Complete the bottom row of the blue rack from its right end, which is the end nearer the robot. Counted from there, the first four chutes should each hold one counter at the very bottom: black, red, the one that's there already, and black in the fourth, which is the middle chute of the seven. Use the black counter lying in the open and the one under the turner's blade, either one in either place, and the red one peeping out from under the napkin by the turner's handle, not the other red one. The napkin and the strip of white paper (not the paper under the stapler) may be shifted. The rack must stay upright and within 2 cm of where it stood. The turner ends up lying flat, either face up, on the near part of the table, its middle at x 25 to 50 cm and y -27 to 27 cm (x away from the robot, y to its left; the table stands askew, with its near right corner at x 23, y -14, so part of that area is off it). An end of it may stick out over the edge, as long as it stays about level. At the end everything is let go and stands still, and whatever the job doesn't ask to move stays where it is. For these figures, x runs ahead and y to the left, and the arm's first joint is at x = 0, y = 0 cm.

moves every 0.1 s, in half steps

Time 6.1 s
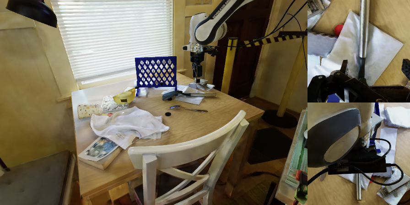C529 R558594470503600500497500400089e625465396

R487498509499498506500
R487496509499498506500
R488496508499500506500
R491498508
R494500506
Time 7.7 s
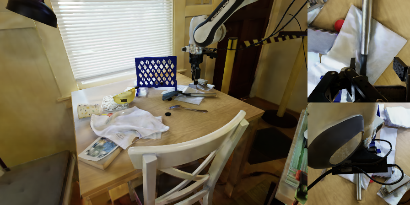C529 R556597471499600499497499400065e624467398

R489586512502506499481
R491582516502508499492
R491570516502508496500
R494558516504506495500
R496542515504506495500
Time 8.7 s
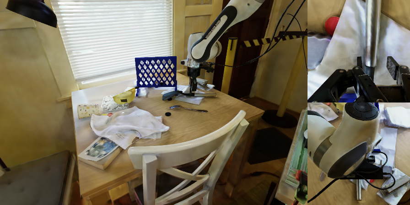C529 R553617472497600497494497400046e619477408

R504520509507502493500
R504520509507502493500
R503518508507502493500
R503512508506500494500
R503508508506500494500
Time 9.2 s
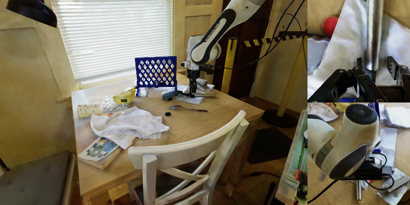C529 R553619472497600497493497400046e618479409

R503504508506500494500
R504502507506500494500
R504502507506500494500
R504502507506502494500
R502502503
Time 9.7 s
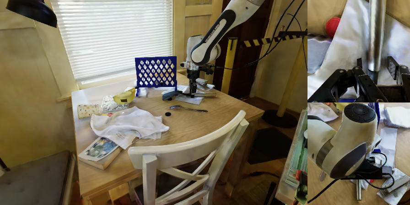C529 R553619473500600499493499400046e617479409

hold
hold
hold
hold
hold
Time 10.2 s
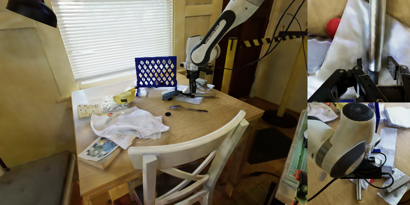C529 R553620473501600500493500400046e616479408

hold
hold
hold
hold
R500500500498500501460
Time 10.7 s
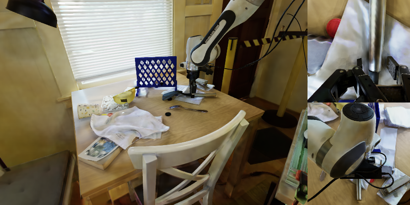C529 R553620473501600500493500400045e616479408

R500500500498500501460
R500500500498500501460
R500500500498500501468
R500500500498498501478
R502500499498498501480
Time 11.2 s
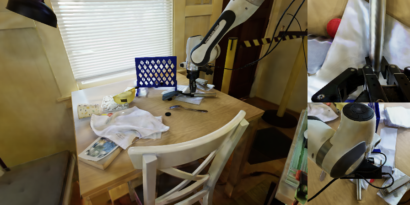C529 R553620473501600500493500400020e616479408

R502500499498498501480
R501500497500498500480
hold
hold
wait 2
R501494497
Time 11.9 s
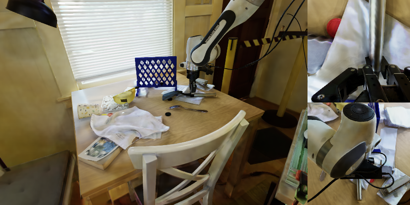C529 R553620473500600500493500400020e617479408

R502490499
R501472494
R503456491
R507430478
R514408467
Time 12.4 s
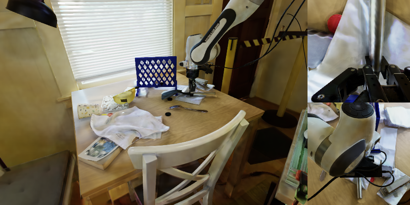C529 R552618473500600500494500400020e617479408

R530408441499498498490
R544416418499494498490
R544438422
R550458413497492499490
R554472408497488499490
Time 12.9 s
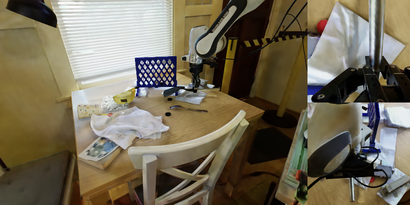C529 R556608463501600500499500400020e622469399

R555480403498486501490
R556482397501486502490
R558482396502486503490
R558480396502484503490
R559478398502484503490
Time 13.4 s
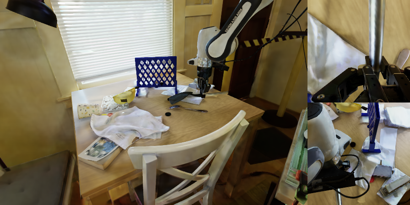C529 R562609448501600499509499400020e626463393

R560476399502484503490
R559476401502486503490
R560484402504486502490
R558490403504486502490
R553492417504490502490
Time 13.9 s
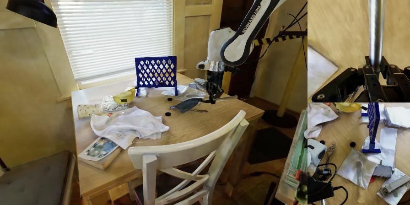C529 R571609429501600499522498403020e630457384

R545506434502494503490
R534516451
R526522463
R519518475
R512520482
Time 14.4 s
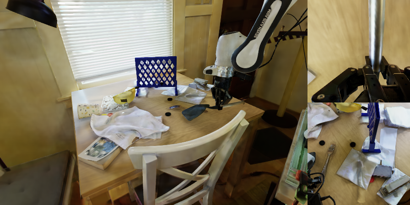C529 R576613420500600498525499403020e631456382

R507522488
R506522491
R504524492
R506522494
R504518495
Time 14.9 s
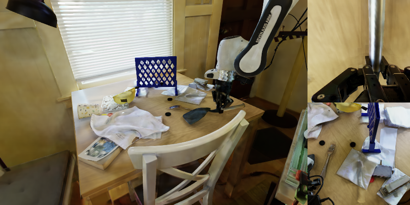C529 R577617419500600498527499404020e629458384

R502516496
R502516499503506501490
R502510499504506499490
R500506500503506501490
hold
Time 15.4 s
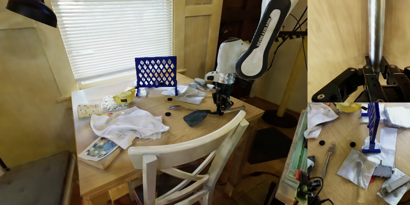C529 R577620418500600499527499404020e628459386

hold
hold
R499500503503506501523
R501500502502504499523
R502500499502502499523
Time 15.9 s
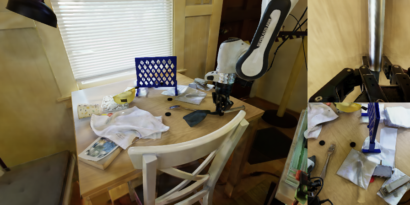C529 R577620418500600500525500403034e628459386

R502500499502502499514
R502500499500500500505
hold
hold
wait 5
R503472501
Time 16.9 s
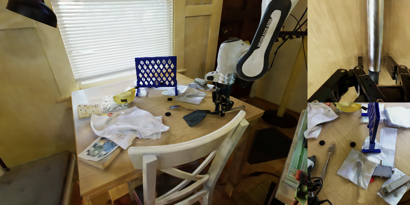C529 R577620418500600500524500403044e627459386

R500446500
R503422501
R507402500
R511420498502544496500
R513442494502588496500
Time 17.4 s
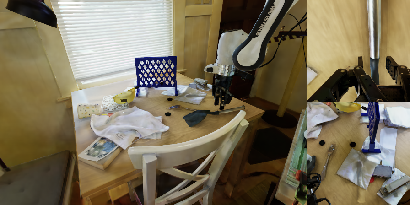C529 R576609420498600500516500401044e633454378

R515468490499626496500
R513484487498646497500
R508490487496654498500
R505490489496658498500
R502490492497658499500
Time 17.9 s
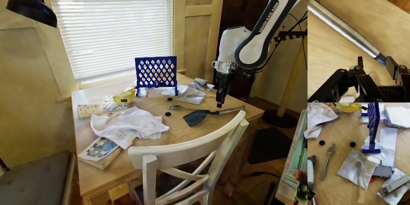C529 R577608420499600501442500419044e635453375

R501490490499658498500
R501490490499658498500
R501490490499658498500
R489490502499622498500
R477490513499584498500
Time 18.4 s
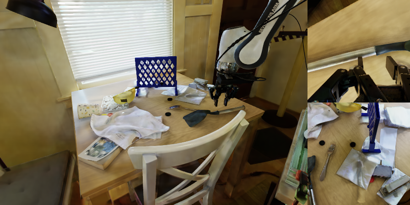C529 R577608419499600500400499498044e634453375

R455490533499558498500
R436494548498546497500
R434500549497538495500
R429508555497538495500
R425514557496538493500
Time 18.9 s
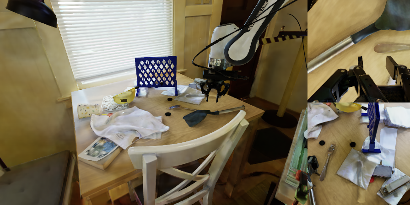C529 R567605428497600502405497531044e631455379

R429516555496536493500
R424516558496538493500
R420514561496538493500
R425514557496536493500
R423514561497538492500
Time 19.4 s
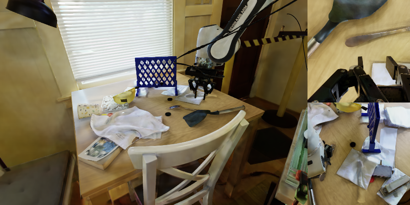C529 R555606438497600501414497551044e624460386

R421514562498538494500
R424512558498536494500
R422512560497538492500
R420512561497540492500
R424512558497538492500
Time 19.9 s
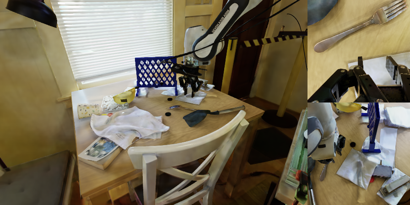C529 R544606448498600501426497567044e617466392

R419514559497538495500
R417514560497538495500
R420512556497538495500
R417514556495540496500
R414514555495540496500
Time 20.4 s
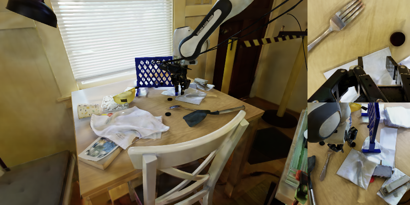C529 R531607461498600502444497583044e609476398

R420514549495536496500
R430528540495530496500
R441538527495524496500
R452544518495520496500
R465544509495514496500
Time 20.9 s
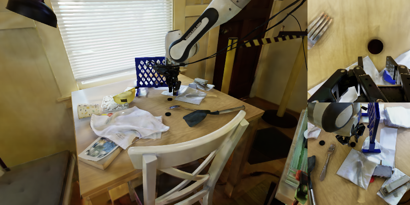C529 R522612468499600502457498590044e603485402

R474538501495510496500
R481530496497508495500
R484524494498506497500
R484520491498506497500
R487516492
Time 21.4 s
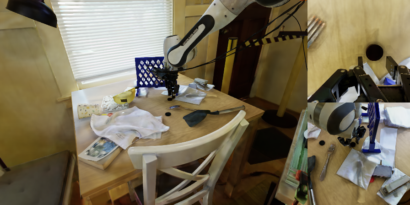C529 R521617469499600501458499591044e600490404

R486516493
R486518493
R484514494
R484510494
R484506494
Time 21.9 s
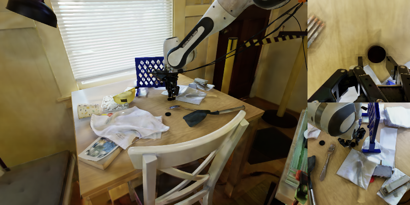C529 R521619469500600500458500591044e599491404

R485502496
R485502496
R484502494
R487502494
R489502495
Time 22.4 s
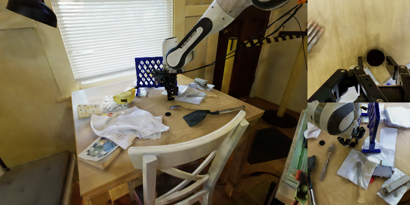C529 R519619468500600501460499592044e598492403

R496502498
hold
R506500501
R504498499
R503498498
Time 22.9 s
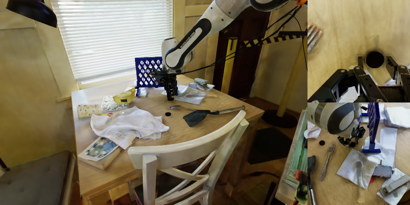C529 R519620468500600501461500592044e598493403

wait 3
R501500502
R500502507
R500506507
R500510507
R502510506
